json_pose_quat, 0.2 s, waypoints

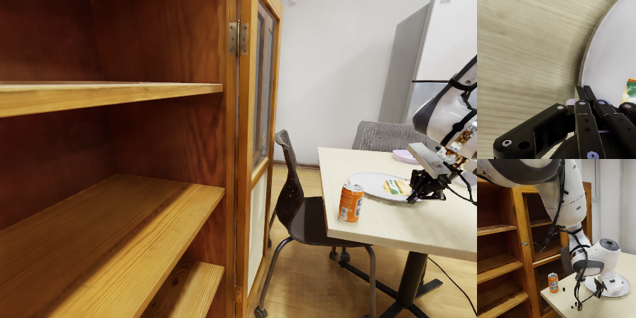R 551 -351 24, 39 9 -91, 88 -31 35, 4. Camera 94 407 385, 90 -31 -31, -32 -95 0
{"arm": {"position": [0.551, -0.351, 0.024], "rotation": [0.081, 0.787, 0.581, 0.190], "gripper": 0.004}}

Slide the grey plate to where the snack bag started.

{"arm": {"position": [0.519, -0.365, 0.035], "rotation": [0.080, 0.737, 0.641, 0.201], "gripper": 0.000}}
